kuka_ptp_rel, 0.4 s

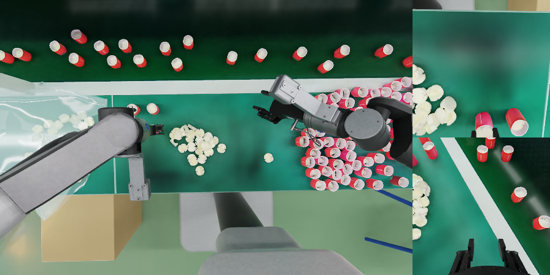R joints 59 59 -87 -118 65 36 -3, 374 -41 94, 32 56 -76, 87 -49 0, 38. L joints -97 67 127 -117 35 -30 -56, 305 264 48, 7 1 -100, -3 100 1, 25. Camera 281 117 731, 0 -1 -100, -1 -100 1

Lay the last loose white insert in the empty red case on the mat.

R: GRIP(37.3)
L: PTP_REL {A1 0.22, A2 0.91, A3 0.16, A4 -1.23, A5 1.90, A6 1.13, A7 0.19}
L: GRIP(18.0)
